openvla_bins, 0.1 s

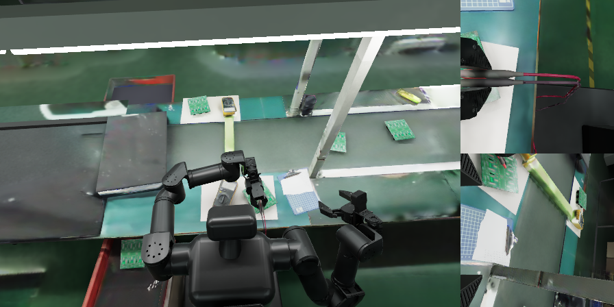R 426 189 1174, -38 -30 88, 89 -36 27, 108. L 148 251 1311, 27 72 64, -96 26 11, 24. Camera 1319, -1 -55 -83

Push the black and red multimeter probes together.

128 128 128 128 128 128 255 128 129 129 128 128 128 0
